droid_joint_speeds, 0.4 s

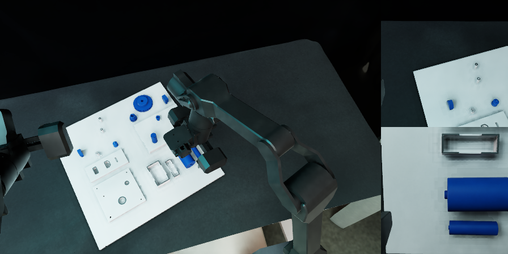R joints 24 113 92 -68 -12 -84, 332 -67 92, -7 19 -98, 95 30 -1, 86. L joints 1 69 74 -43 0 -1, 354 258 294, 79 1 -62, 3 -100 1, 86. Camera 20 -1 807, 47 -10 -88, -23 -97 -2

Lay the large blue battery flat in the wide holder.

[0.01, 0.12, 0.02, 0.09, -0.01, -0.02, 0.10, 0.00, 0.00, 0.00, 0.00, 0.00, 0.00, 0.00]
